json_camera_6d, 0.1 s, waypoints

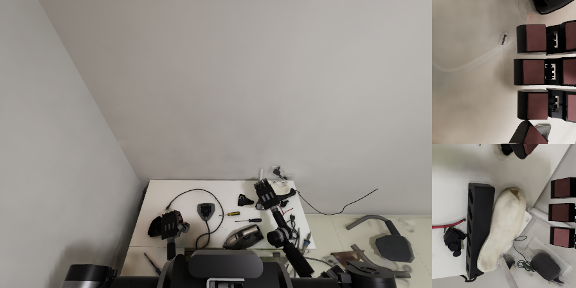R 316 368 1377, -70 9 71, 46 -70 55, 66, tips -27 91 162, -18 158 184, -23 181 160, -21 200 131. L -222 539 1349, 74 -41 53, 61 11 -78, 7, tips -15 -101 153, -29 -102 124, -38 -123 103, -37 -141 77. Camera 1410, -2 -68 -73
{"right": {"position": [0.316, 0.368, 1.377], "rotation": [-0.541, -0.711, -0.449, 0.462, -0.697, 0.548], "gripper": 0.066, "thumb": [-0.027, 0.091, 0.162], "index": [-0.018, 0.158, 0.184], "middle": [-0.023, 0.181, 0.160], "ring": [-0.021, 0.200, 0.131]}, "left": {"position": [-0.222, 0.539, 1.349], "rotation": [-0.262, -0.905, -0.335, 0.614, 0.111, -0.781], "gripper": 0.007, "thumb": [-0.015, -0.101, 0.153], "index": [-0.029, -0.102, 0.124], "middle": [-0.038, -0.123, 0.103], "ring": [-0.037, -0.141, 0.077]}}

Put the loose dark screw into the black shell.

{"right": {"position": [0.315, 0.368, 1.377], "rotation": [-0.543, -0.711, -0.446, 0.463, -0.697, 0.548], "gripper": 0.065, "thumb": [-0.027, 0.090, 0.162], "index": [-0.018, 0.158, 0.184], "middle": [-0.022, 0.182, 0.160], "ring": [-0.020, 0.201, 0.132]}, "left": {"position": [-0.221, 0.550, 1.361], "rotation": [-0.258, -0.906, -0.334, 0.615, 0.113, -0.780], "gripper": 0.006, "thumb": [-0.015, -0.101, 0.153], "index": [-0.030, -0.102, 0.124], "middle": [-0.039, -0.123, 0.103], "ring": [-0.037, -0.141, 0.077]}}
